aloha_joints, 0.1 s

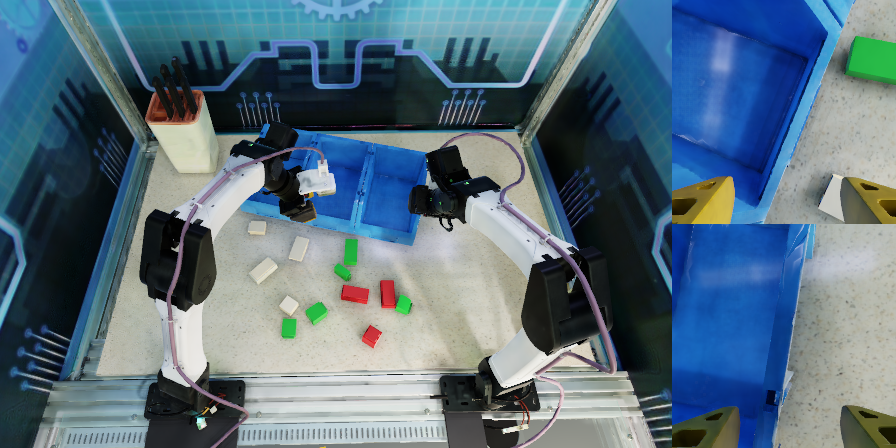R joints 16 95 71 -35 6 20, 401 -207 133, 51 4 -86, -7 -99 -9, 47. L joints -23 117 100 -54 22 56, 406 69 131, 13 -46 -88, -99 -14 -8, 47. Camera -118 22 918, 51 -2 -86, -2 -100 1
[-0.393, 2.041, 1.753, -0.938, 0.386, 0.973, 0.48, 0.287, 1.661, 1.231, -0.607, 0.104, 0.351, 0.49]

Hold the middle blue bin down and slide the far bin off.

[-0.426, 2.226, 2.056, -1.258, 0.427, 1.187, 0.47, 0.315, 1.754, 1.407, -0.843, 0.176, 0.466, 0.48]
